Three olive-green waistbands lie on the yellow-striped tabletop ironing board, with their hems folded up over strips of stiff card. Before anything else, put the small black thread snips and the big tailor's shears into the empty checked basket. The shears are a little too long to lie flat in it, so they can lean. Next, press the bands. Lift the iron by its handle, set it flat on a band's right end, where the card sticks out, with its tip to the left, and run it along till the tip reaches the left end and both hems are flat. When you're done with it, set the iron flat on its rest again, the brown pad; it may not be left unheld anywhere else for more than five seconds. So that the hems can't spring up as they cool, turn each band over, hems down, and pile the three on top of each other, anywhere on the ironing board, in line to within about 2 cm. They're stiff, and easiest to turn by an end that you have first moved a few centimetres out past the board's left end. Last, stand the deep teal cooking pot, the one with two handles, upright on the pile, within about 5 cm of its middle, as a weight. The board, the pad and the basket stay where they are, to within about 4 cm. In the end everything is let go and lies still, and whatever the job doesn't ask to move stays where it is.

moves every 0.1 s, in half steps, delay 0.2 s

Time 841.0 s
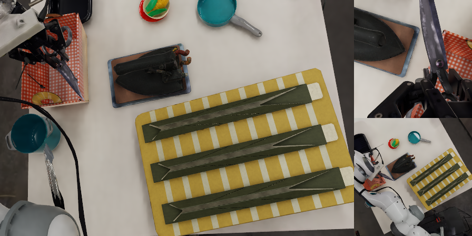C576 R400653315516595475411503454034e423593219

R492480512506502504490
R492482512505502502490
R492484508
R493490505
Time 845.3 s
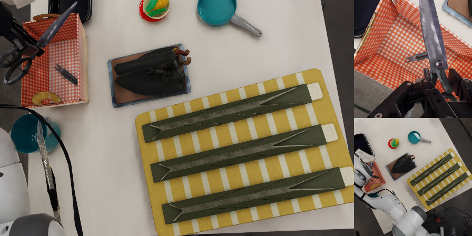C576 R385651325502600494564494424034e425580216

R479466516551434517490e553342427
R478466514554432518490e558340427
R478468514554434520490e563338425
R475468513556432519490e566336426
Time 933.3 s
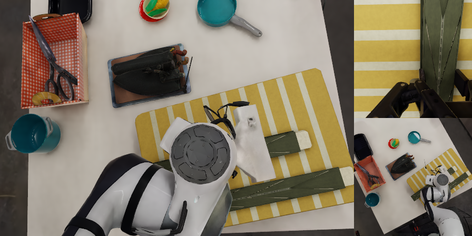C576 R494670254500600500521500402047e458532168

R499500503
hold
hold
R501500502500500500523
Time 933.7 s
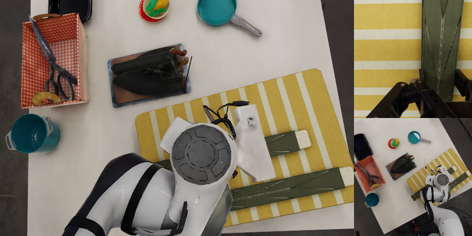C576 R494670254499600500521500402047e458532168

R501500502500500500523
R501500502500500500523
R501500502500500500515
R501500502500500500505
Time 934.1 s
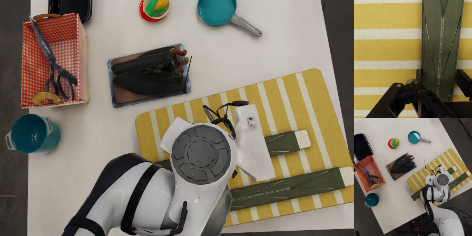C576 R494670254499600500521500402059e458532168

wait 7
R508478494
R516454487
R537452464
R552456443
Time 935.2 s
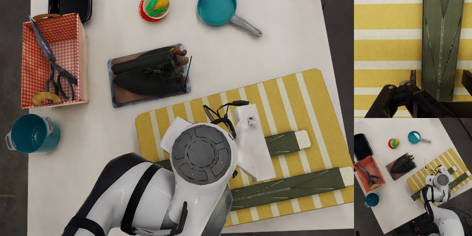C576 R494669254500600501521501402070e458532168

R553468436
R555480426
R548486425
R543488427
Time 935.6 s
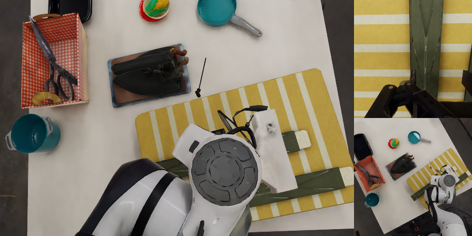C576 R502663250500600502521502402070e456530163

R526492443
R520492450
R515492454
R514492457
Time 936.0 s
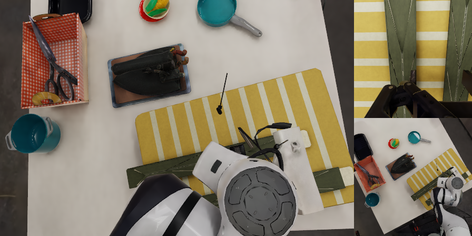C576 R510662243501600502521502402070e456529160

R512492458
R509494461
R506494465
R505496465
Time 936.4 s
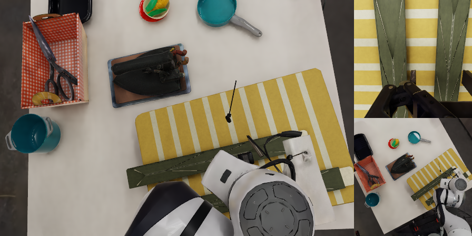C576 R514661239501600502522502402070e456529159

R505496467
R505496467
R503496471
R497496473
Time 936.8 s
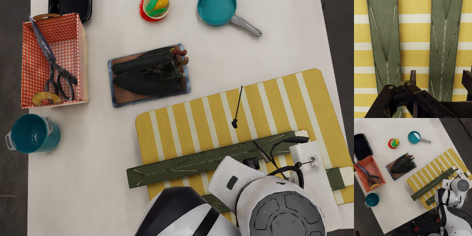C576 R516661237501600502522502402070e456529158

R492498477
R491498480
R489498481
R489498481
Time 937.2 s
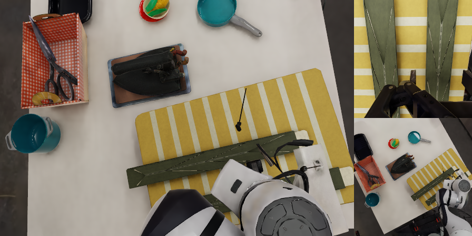C576 R517660236501600502522502402070e456529157

R493498483
R493498490
R496498495
hold
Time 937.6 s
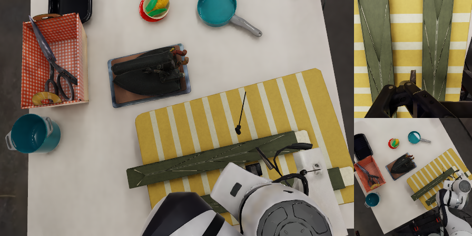C576 R516660234500600500521500402070e456529156

hold
hold
hold
hold
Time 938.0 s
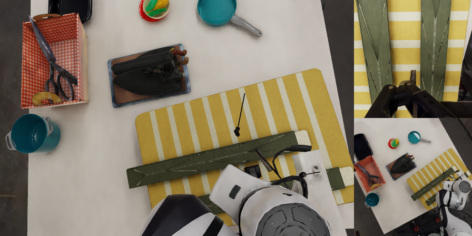C576 R516660233500600500522500402070e455528156

hold
R503520501
R502534499
R503544501
R504540505
R508540509
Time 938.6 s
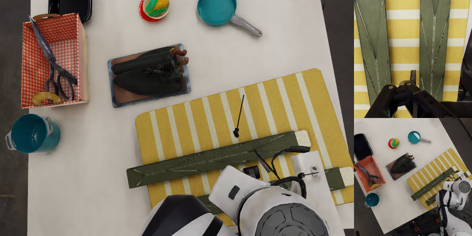C576 R515661233499600500521500402070e455529156

R509536511
R509534511
R509534511
R508530509
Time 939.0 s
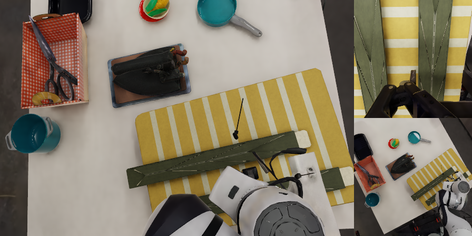C576 R515665232498600499521499402070e457529158

R508530509
R508530509
R508528509
R508522509
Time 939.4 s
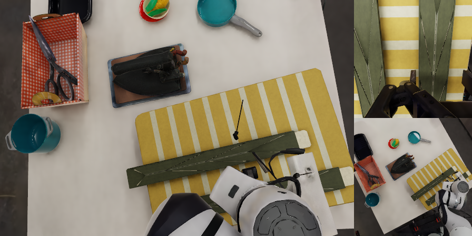C576 R515668232498600499521499402070e459530160

R508518509
R509514511
R509512511
R509512511
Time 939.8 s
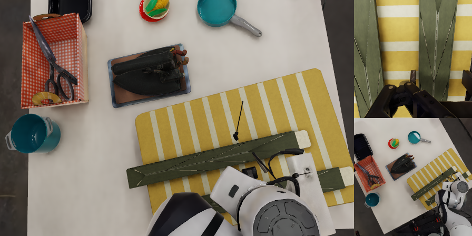C576 R515670232498600499521499402070e459530161

R506510508
R504508505
R503504503
hold
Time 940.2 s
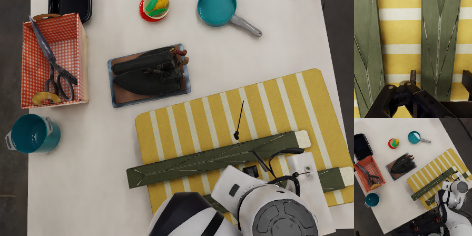C576 R516671233499600500521500402070e460530162

hold
R501496502
R501496502
R501496502
R501496502
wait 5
R499500498497500499460
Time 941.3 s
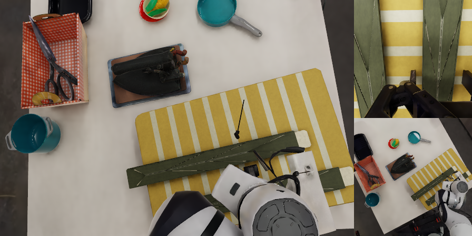C576 R516671234500600501521501402070e461531162

R499500498497500499460
R499500498498500501460
R499500498498502501460
R499500498498502501460
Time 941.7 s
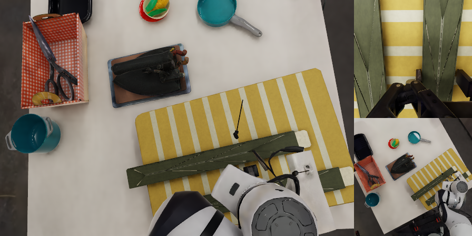C576 R516671234500600500522500402051e461531162

R499500498498502501460
R499500498498502501460
hold
hold
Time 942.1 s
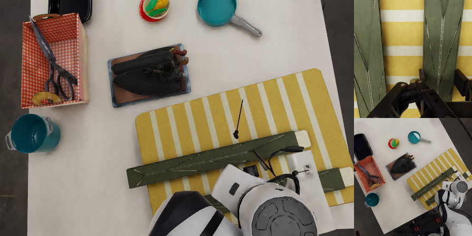C576 R516671233500600500522500402046e461531162

hold
hold
R498474501
R497446503
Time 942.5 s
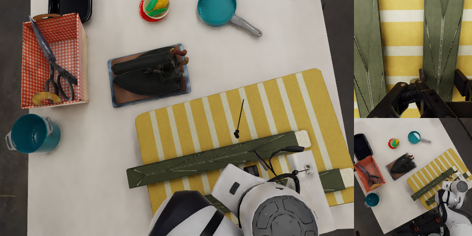C576 R516671233500600500521500402046e460531162

R475442524
R455444541
R435456556
R425472563
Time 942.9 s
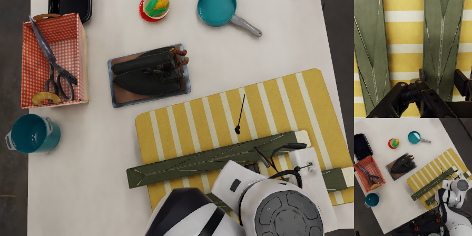C576 R515667235499600499521499402046e459530161

R427484562
R436492558
R449496548
R463508540
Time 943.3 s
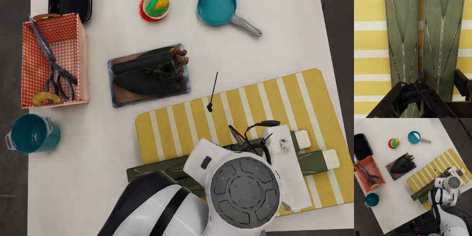C576 R504663244500600499521499402046e456529161

R473520533
R481526528
R487528525
R490526526
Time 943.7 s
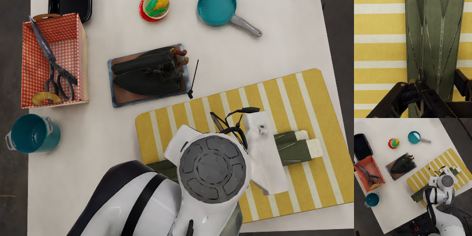C576 R497663249500600499521499402046e455530162

R491522526
R494520527
R494518527506498498490
R494518527506498498490
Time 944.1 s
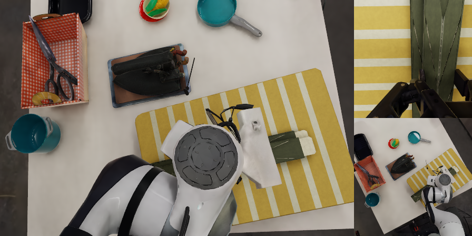C576 R495666251499600497521497402046e456531165

R495516524506498498490
R498512520506500499490
R501508517506500499490
R503506516506500499490
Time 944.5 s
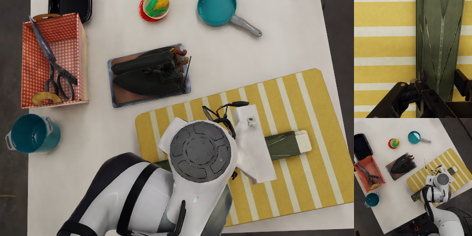C576 R493667252499600497521497402046e457531167

R504506514506500499490
R504506514
R502506510
R501506506
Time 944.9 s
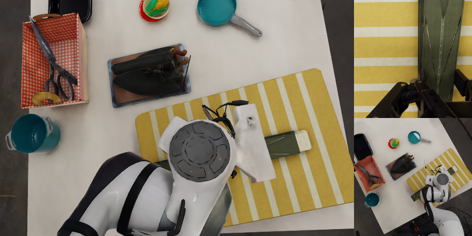C576 R494668253499600498521498402046e457531167

R499502503
hold
hold
hold
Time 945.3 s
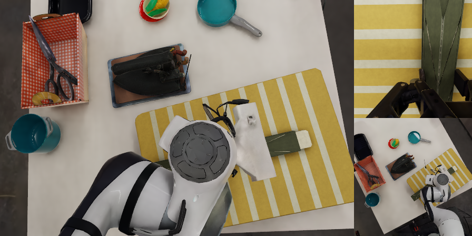C576 R494668254500600500521500402046e457532168

R497500499500500500523
R497500499500498500523
R499500498500498500523
R499500498500498500515
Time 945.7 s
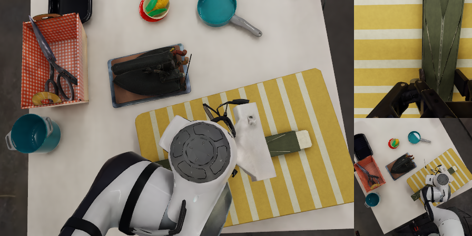C576 R494668254500600500521500402050e457532168

R499500498500498500505
hold
hold
hold
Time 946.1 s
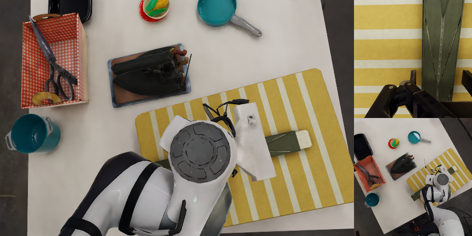C576 R494668254500600500521500402069e457532168

hold
hold
hold
hold
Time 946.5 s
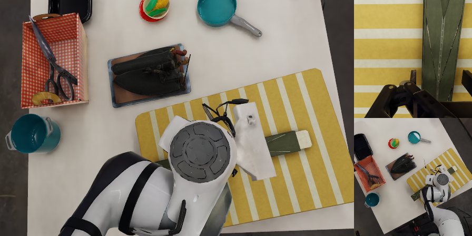C576 R494668255500600500522500402069e457531167

R492468497499498498500
R487436495496496495500
R465428489489488485500
R444428481482480473500
R431442476478476464500
R425458472476474460500
R428468466475474458500
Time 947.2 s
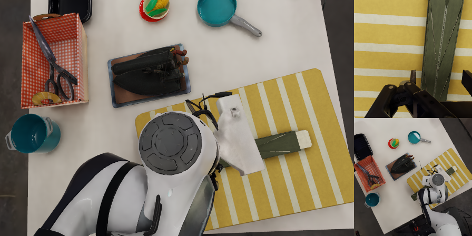C576 R488661255506600496530495405069e453530164

R434472463475476456500
R439472465476476456500
R443470468476476456500
R444466472478474455500
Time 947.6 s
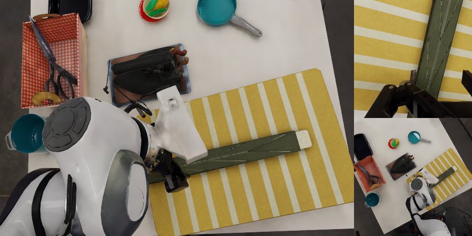C576 R474658251525596487543477412069e447529161

R444464476480474454500
R445462483480474454500
R443462490482474453500
R446468497483474455500
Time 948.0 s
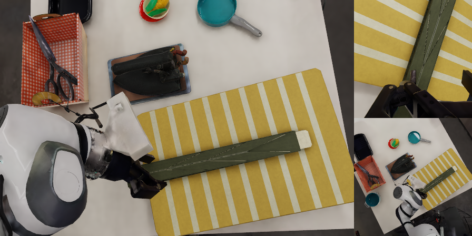C576 R462656246544588481550458424069e443529161

R446474502481474456500
R452484505481476456500
R454492509481476456500
R460500513483474455500
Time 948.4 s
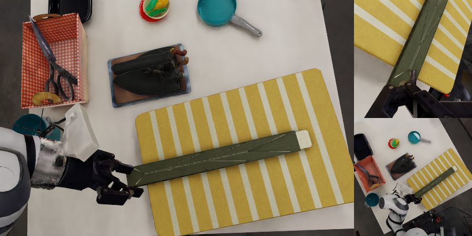C576 R452652242564575481552440439069e440530164

R461506517484474457500
R464510518484474457500
R465514520484474457500
R468518522485472456494
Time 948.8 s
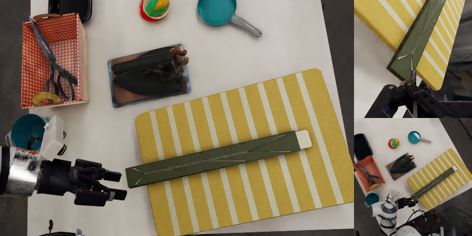C576 R445653239579559484547424455069e437534174

R468520522485472456495
R471524523486472458494
R471526523486472458500
R472530525488470457500
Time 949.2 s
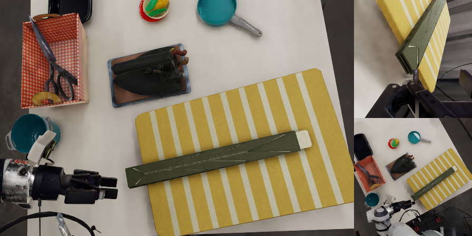C576 R440657238591541492537412472063e433541186

R474532526488470457500
R479532527490472461500
R481528528491476465500
R485522531494478470500
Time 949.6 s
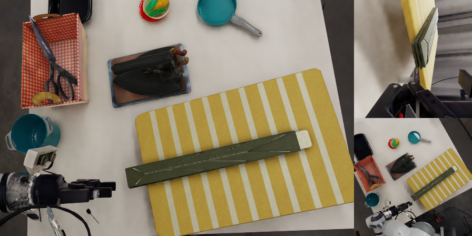C576 R436662237597523503524404488061e427550196

R489510531499486477500
R490504533500488480494
R490500533501488482494
R490500533498486481500
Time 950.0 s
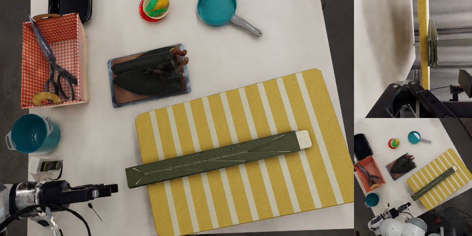C576 R434667237599512512512401497061e421558202

R487502530498484481500
R486504528498484479500
R488500527502488484500
R490496528503492488500
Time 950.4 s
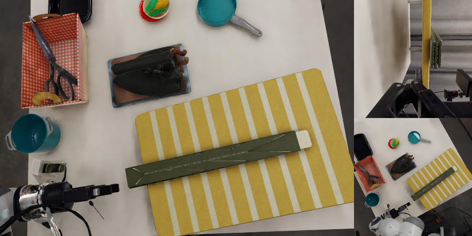C576 R433669237598506517506400501055e419562204

R493492529505494491500
R494488531508496492500
R496486530508496494500
R496486530508496494500
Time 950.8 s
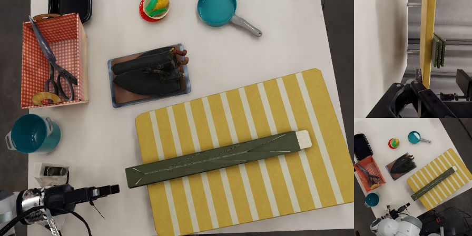C576 R433671237598503520502400504055e417565205

R495490524507496495500
R496494515
R496498506
hold
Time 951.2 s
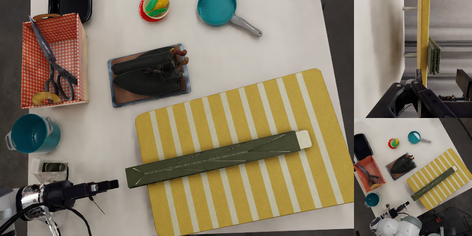C576 R432669240598500521500400501055e416566206

hold
hold
hold
hold
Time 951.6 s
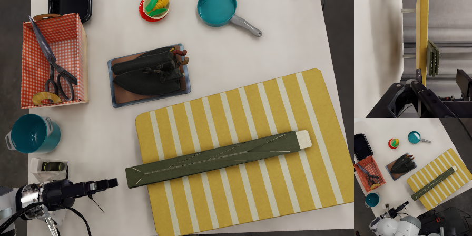C576 R432669241598499522499400501055e416566206

R528500505
R555500511
R568500512
R574502509
R568502506499500507500
R558500503499500507500
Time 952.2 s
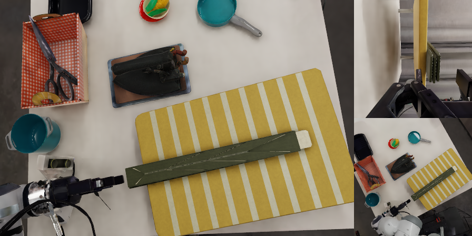C576 R437669243598497521497400500055e417567207

R546496502500498509500
R539496500500498509500
R532496499500498509500
R529496496499498507500
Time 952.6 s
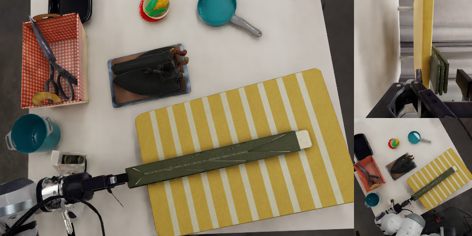C576 R445669245598496520496400500055e421566208

R522498495499496507460
R517498495499496507460
R513500494499496507460
R513498494499498507460
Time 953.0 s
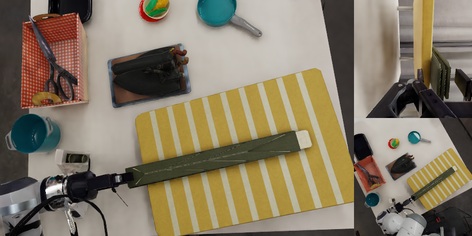C576 R447669245598496520496400500046e422565207

R513498494500498509470
R510498493500498509480
R510502493499498507484
R508502494498500505484
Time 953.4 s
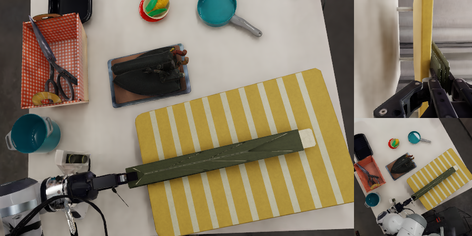C576 R447669245598497521497400500016e422564207

R506502498499500503484
R502504499
hold
R498504501
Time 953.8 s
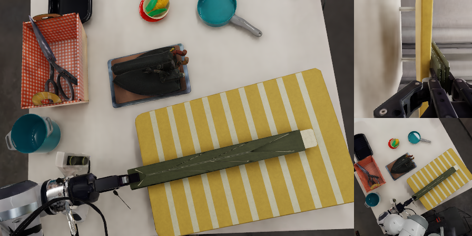C576 R449668244598499521499400500016e423562206

R498504501
R498488501
R498474501
R498440501
R497410499
R497418497
